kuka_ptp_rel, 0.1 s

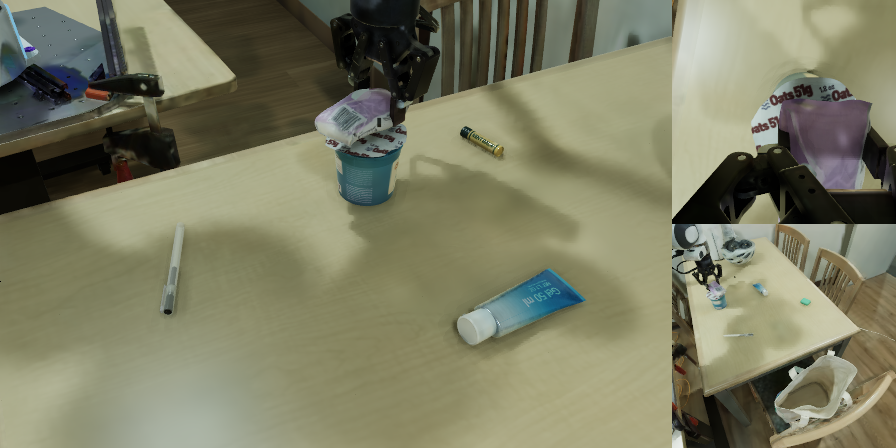R joints 36 26 9 -122 -8 148 127, 405 401 118, 0 -1 -100, 97 24 0, 53. Camera 956 9 520, -65 39 -66, 52 86 0

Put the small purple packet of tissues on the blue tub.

PTP_REL {A1 0.21, A2 0.64, A3 -0.13, A4 0.17, A5 -0.15, A6 0.50, A7 0.21}
GRIP(12.7)
